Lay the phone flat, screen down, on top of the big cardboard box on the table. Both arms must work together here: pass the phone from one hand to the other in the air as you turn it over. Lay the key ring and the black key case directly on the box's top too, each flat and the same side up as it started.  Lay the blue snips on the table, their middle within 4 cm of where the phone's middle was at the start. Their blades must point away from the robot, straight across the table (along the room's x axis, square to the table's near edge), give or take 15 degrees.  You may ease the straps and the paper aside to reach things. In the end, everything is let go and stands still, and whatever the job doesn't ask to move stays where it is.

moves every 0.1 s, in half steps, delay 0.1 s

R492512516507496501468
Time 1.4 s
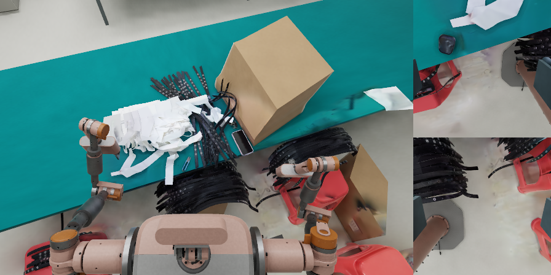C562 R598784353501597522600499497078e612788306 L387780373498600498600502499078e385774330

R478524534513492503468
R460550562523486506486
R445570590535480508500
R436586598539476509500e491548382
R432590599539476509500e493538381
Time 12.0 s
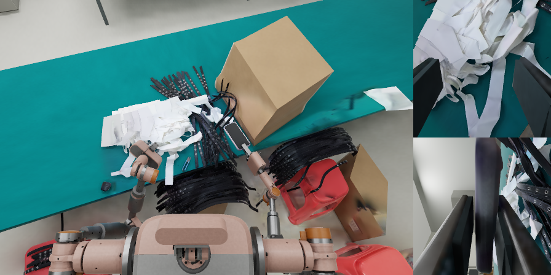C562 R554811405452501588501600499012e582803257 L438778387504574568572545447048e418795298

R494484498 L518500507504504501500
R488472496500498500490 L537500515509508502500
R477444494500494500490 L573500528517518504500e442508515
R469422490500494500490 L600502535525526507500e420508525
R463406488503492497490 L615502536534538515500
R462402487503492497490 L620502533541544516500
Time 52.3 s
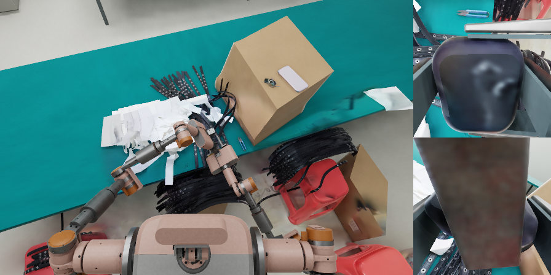C562 R510787401465511593583457537054e587804271 L512787400550584522541500409064e410756344

hold
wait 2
L494490498
L489478494
L478460490
L467444486
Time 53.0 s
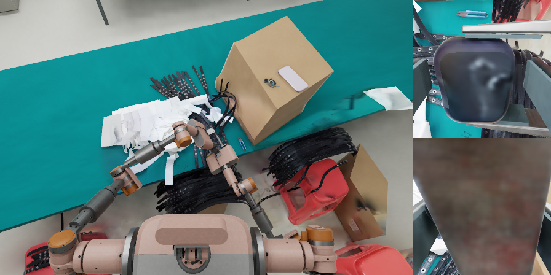C562 R510787401465511593583457537054e588804272 L509781398550584522541500409064e408754345

R514494509497502503490 L463436488e464472519
R530486517498504506490 L462436487e461468520
R559472535497510510490 L469452490
R583460550494514513490 L481468492
R601450559493516518490 L491486498
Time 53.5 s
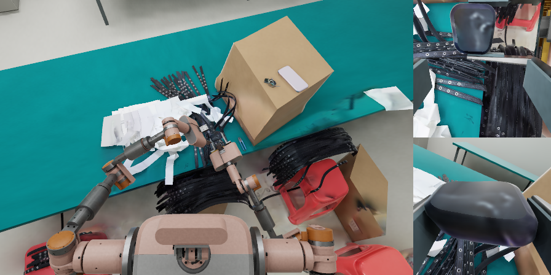C562 R520782407469512594587464533054e590803275 L502770395550584522541500409064e402750348

R608446564494516521490 L496496502
R609446566495518519490 Le491490505
R610448564493518518490 Le489490507
R612446565493516518490e538480562
R613444566495518519490e538476564
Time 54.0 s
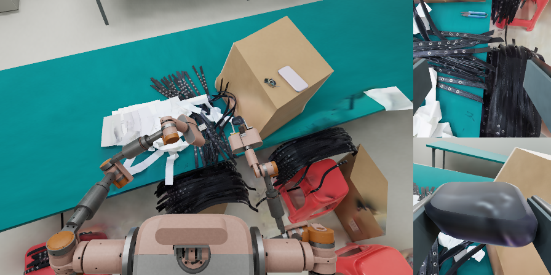C562 R551767425483514597597485519054e597799289 L502769395550584522541500409064e401749348

R610448564493518518490
R611448567493516518490
R615456568495514516490
R613468566496512512490
R618482567498506506490
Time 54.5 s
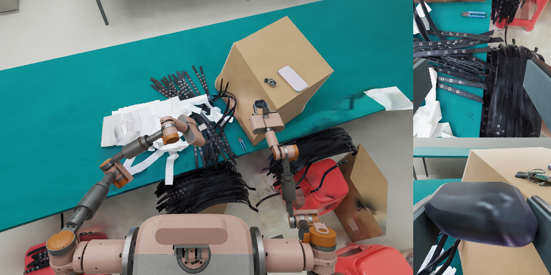C562 R576758440492517598600498508054e606792302 L502769395550584522541500409064e401749349

R615494568500502503490
R610510561
R595520551
R563528533
R535532521
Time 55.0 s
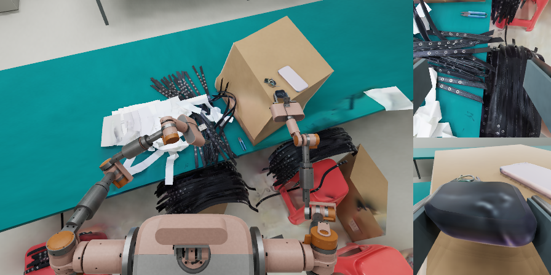C562 R601761454493518598600500507054e620785308 L502769395550584522541500409064e401749349

R514526509
R504516501
R500508500
hold
hold
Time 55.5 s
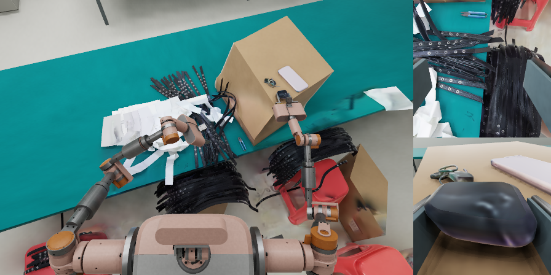C562 R602763455493517598600500507054e622784308 L502769395550584522541500409064e401749349

hold
R500500500500500500518
R500500500500500500518
R500500500500500500512
hold
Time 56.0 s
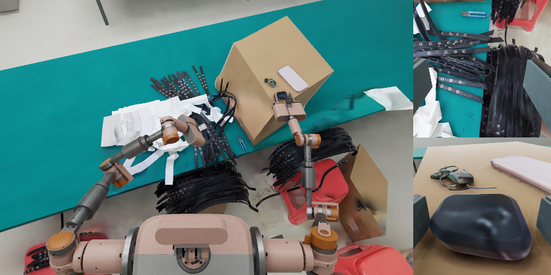C562 R602763455493517598600500507072e622785307 L502769395550584522541500409064e401749349

hold
hold
R501492486
R503486471
R504470441
R508458417
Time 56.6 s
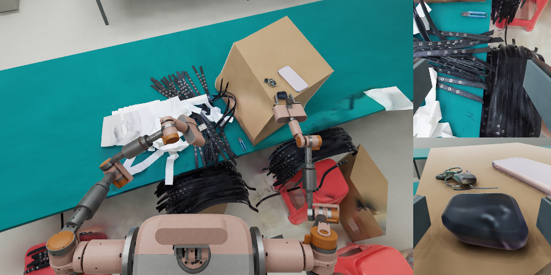C562 R602760449493517598600500508072e624786304 L502769395550584522541500409064e401749349

R509448404
R510444399
R508456424
R506470448
R503486474
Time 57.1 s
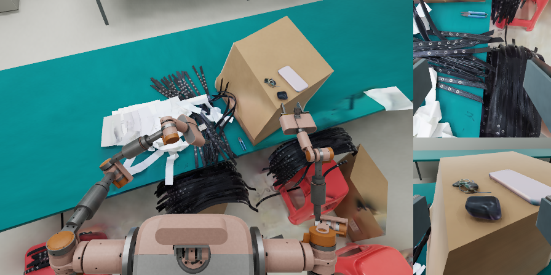C562 R604749428493517598600499507072e629788294 L502769395550584522541500409064e401749349

R502496491
hold
hold
hold
hold
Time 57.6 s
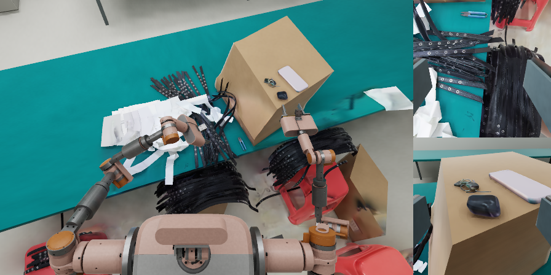C562 R604748427493517598600499508072e630788293 L502769395550584522541500409064e401749349

hold
hold
hold
hold
hold
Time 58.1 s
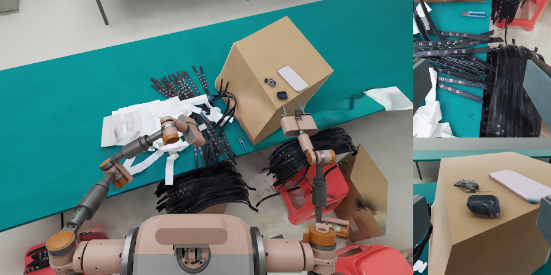C562 R604748427493517598600499508072e630788293 L502769395550584522541500409064e401749349

hold
hold
hold
hold
hold
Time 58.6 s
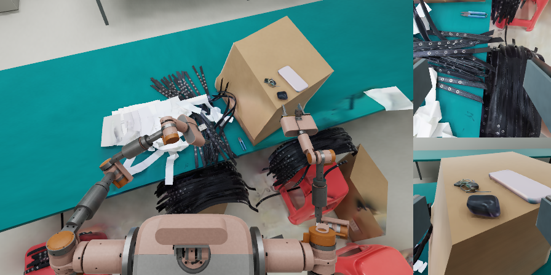C562 R604748427493517598600499508072e630788293 L502769395550584522541500409064e401749349

done
